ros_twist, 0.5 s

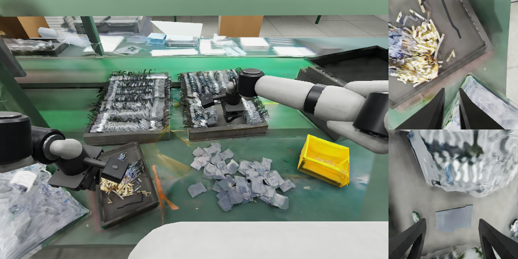R 620 -68 46, 23 5 -97, 96 13 24, 57. L 294 307 104, 0 -1 -100, -98 18 0, 15. Base. Camera 64 62 535, 70 0 -72, 0 -100 0

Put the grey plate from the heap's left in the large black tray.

right_twist: {linear: {x: -0.217, y: 0.097, z: 0.062}, angular: {x: -0.07, y: 0.15, z: 0.33}}
right_gripper: {position: 0.057}
left_twist: {linear: {x: 0.000, y: 0.000, z: 0.000}, angular: {x: 0.00, y: 0.00, z: 0.00}}
left_gripper: {position: 0.016}
cmd_vel: {linear: {x: 0.000, y: 0.000}, angular: {z: 0.000}}
